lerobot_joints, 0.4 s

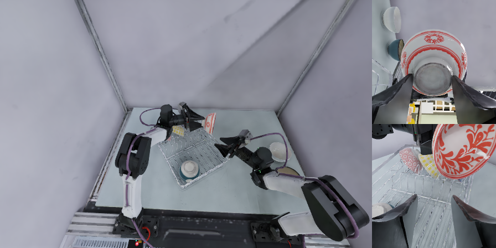R joints 24 86 28 66 -28 7, 339 -72 207, 62 77 12, 78 -62 -5, 42. L joints -15 121 80 38 61 -90, 444 18 237, 25 -97 -1, 4 0 100, 50. Camera -83 70 830, 65 3 -76, 4 -100 -1
{"right_j1.pos": 23.8, "right_j2.pos": 86.1, "right_j3.pos": 27.5, "right_j4.pos": 65.9, "right_j5.pos": -27.9, "right_j6.pos": 6.6, "right_grip.pos": 50, "left_j1.pos": -14.5, "left_j2.pos": 120.9, "left_j3.pos": 80.0, "left_j4.pos": 37.7, "left_j5.pos": 60.6, "left_j6.pos": -90.2, "left_grip.pos": 60}

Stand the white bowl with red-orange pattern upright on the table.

{"right_j1.pos": 24.5, "right_j2.pos": 86.7, "right_j3.pos": 29.9, "right_j4.pos": 70.2, "right_j5.pos": -28.2, "right_j6.pos": 6.6, "right_grip.pos": 52, "left_j1.pos": -14.3, "left_j2.pos": 120.2, "left_j3.pos": 81.2, "left_j4.pos": 39.7, "left_j5.pos": 62.3, "left_j6.pos": -92.6, "left_grip.pos": 12}
